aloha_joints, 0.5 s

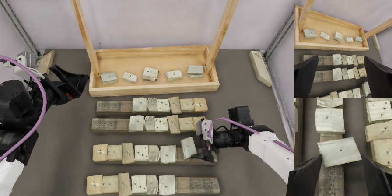R joints 5 83 40 -30 -59 -75, 247 -154 86, 7 87 -49, 100 -5 5, 72. L joints -4 59 57 -9 14 -33, 355 225 336, 93 -30 -20, -13 -81 57, 88. Camera -20 6 875, 51 1 -86, 1 -100 -1
[-0.065, 1.022, 1.002, -0.165, 0.238, -0.577, 1.00, 0.083, 1.451, 0.707, -0.521, -1.029, -1.311, 0.83]

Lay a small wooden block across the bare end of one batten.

[-0.065, 1.022, 1.002, -0.165, 0.238, -0.577, 1.00, 0.093, 1.467, 0.689, -0.552, -1.082, -1.313, 0.36]
